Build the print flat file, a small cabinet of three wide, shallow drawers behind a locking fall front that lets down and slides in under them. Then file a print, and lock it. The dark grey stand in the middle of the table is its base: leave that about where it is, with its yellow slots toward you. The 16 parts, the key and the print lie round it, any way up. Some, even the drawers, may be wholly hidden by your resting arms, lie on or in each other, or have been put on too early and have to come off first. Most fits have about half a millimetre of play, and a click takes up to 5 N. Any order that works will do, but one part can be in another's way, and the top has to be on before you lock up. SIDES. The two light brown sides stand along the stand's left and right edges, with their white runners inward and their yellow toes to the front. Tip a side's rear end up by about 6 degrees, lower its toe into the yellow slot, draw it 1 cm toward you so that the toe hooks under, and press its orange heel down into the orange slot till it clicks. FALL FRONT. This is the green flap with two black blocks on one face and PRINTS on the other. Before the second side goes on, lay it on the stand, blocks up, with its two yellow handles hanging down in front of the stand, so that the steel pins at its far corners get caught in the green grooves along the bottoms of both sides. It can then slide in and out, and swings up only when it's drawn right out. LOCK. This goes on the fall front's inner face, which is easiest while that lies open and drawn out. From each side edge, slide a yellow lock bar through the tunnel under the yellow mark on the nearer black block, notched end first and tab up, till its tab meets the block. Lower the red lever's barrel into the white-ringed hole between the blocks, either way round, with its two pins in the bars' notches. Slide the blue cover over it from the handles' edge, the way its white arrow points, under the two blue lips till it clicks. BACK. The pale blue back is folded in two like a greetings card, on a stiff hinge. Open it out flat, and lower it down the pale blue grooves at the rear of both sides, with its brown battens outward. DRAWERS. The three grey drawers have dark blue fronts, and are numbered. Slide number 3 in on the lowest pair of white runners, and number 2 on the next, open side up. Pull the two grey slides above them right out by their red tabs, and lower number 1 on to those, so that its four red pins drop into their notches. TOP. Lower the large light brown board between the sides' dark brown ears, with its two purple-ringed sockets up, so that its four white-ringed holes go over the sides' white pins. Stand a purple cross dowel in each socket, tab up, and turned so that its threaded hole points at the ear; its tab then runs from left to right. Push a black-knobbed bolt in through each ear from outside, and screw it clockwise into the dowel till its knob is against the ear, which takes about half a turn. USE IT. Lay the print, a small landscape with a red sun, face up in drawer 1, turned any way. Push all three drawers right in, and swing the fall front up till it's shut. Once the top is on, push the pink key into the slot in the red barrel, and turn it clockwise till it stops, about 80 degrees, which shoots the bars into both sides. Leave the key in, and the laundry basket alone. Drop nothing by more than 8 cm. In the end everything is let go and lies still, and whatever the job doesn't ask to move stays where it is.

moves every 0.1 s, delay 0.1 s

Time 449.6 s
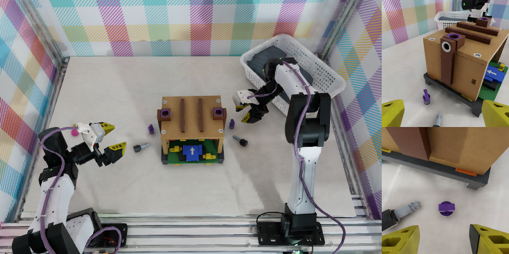C560 R542724391439577482469497595043 L443694356577521560561498421069

hold
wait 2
R495508499
R491514498500501499500
R489518497
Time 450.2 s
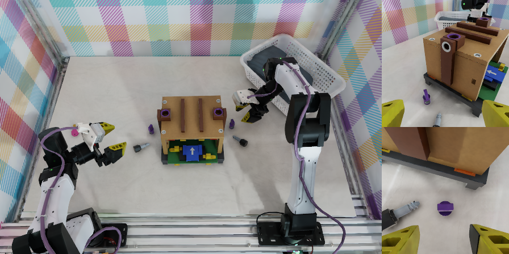C560 R542725392439577482469497595043 L443694356577521560561498421069

R488520498
R489514501503501499500
R490511503503501499500
R491510503503502499500
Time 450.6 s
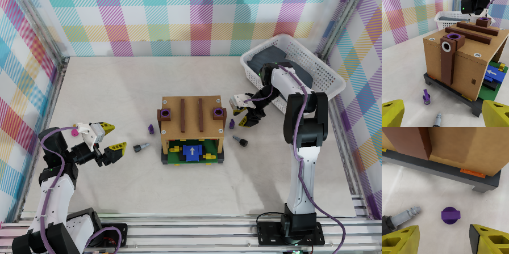C560 R539730390440577481469499595043 L443694356577521560561498421069

R491509503503502499500
R491510501503501499500
R491509502503501499500
R492508502503501499500
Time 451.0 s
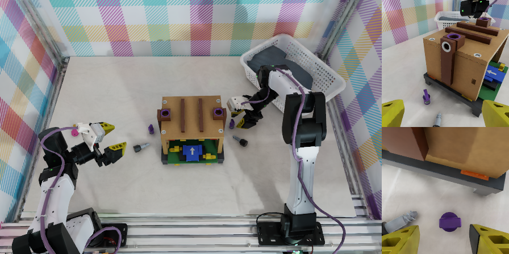C560 R538732389440578481469499595043 L443694356577521560561498421069

R494506503503501499500
R495504502
R496503502
R496503502
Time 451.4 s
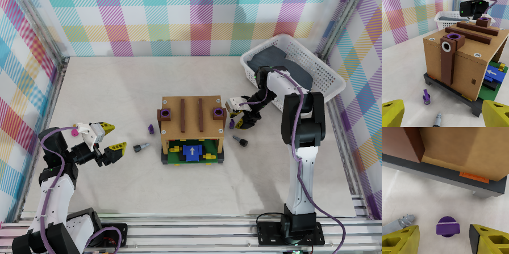C560 R537733390440578482469498595043 L443694356577521560561498421069

R496503501
R497503501
R497502501
R499499503
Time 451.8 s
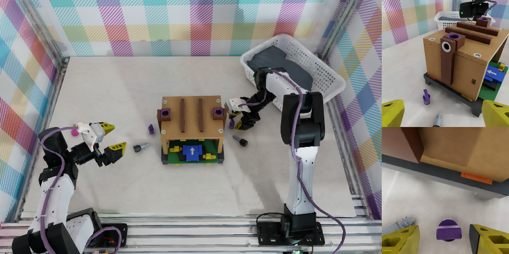C560 R536734389440578482469499595043 L443694356577521560561498421069

R500497503
R501496502
R501496501
R501495500
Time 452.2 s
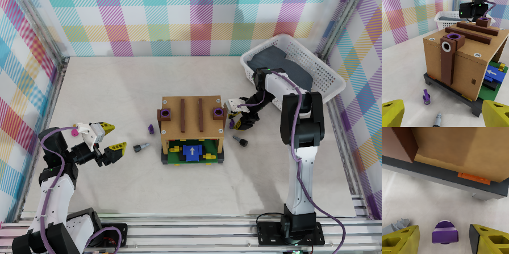C560 R536735390440578483470498595043 L443694356577521560561498421069

R501495500
R501496500501500500460
R501496500501500500460
R501497500501500500480
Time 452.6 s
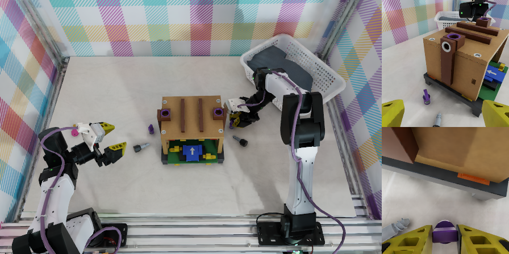C560 R536734390440578483470497595018 L443694356577521560561498421069

R501498500500500500482
R501499500500500500482
R501500500500500500482
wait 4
R503495496
R507491493
R506481493
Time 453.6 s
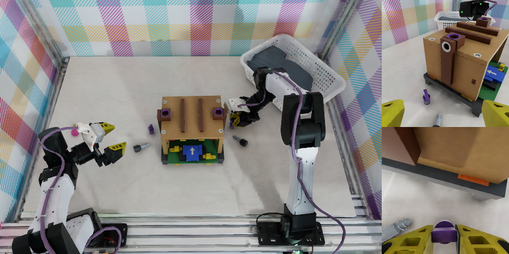C560 R536733389440579484470497595018 L443694356577521560561498421069

R505473494
R513464497
R521458501
R523447500495505493490
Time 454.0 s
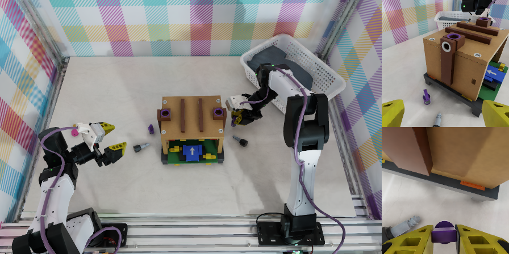C560 R538724390440579486470495595018 L443694356577521560561498421069

R522441493491510485490
R507445481489519478490
R496450474490528473490
R486457469491535472490
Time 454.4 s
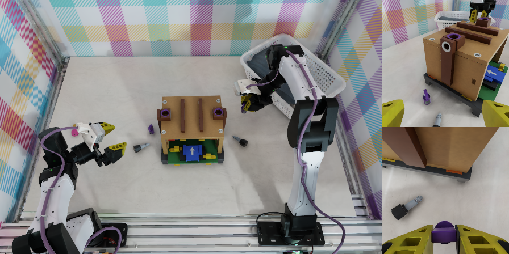C560 R543706391452588493484499599018 L443694356577521560561498421069

R484464473493541473490
R489472477493547475490
R493477482494551476490
R494475486501553481490
